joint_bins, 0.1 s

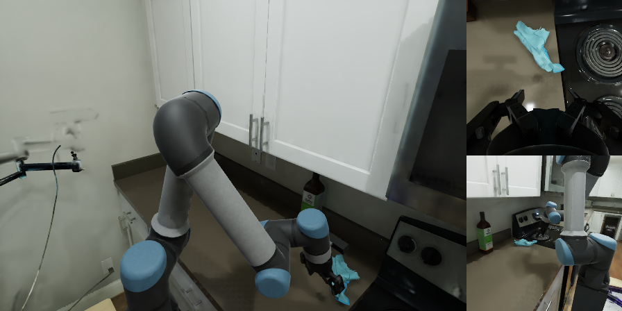R joints -234 -74 130 -159 -77 -44, 444 -283 125, 32 -6 -95, -14 -99 1, 85. Camera -178 -551 828, 61 68 -40, 74 -67 0

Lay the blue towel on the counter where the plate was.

128 128 128 129 129 128 255
